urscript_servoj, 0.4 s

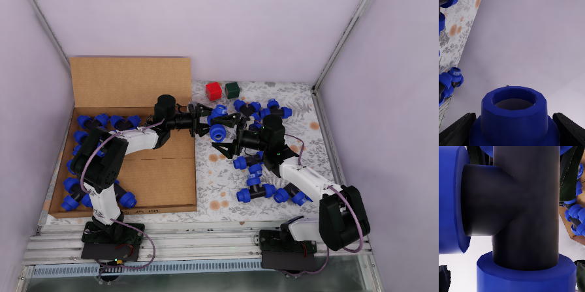R joints 27 76 43 22 -49 104, 282 -25 265, 25 96 -14, -41 -2 -91, 92. L joints -26 104 57 37 50 -106, 371 -17 216, 24 -96 -11, 43 0 90, 56. Camera -182 3 989, 50 -5 -87, 3 -100 7
servoj([0.4650, 1.3262, 0.7490, 0.3776, -0.8515, 1.8193]) # right
rq_move(2) # right
servoj([-0.4548, 1.8148, 0.9967, 0.6456, 0.8744, -1.8583]) # left
rq_move(102) # left

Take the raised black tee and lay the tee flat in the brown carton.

servoj([0.2848, 1.1350, 0.6844, 0.1064, -0.9921, 1.5856]) # right
rq_move(0) # right
servoj([-0.3406, 1.7817, 0.9757, 0.5647, 0.9744, -1.7627]) # left
rq_move(146) # left
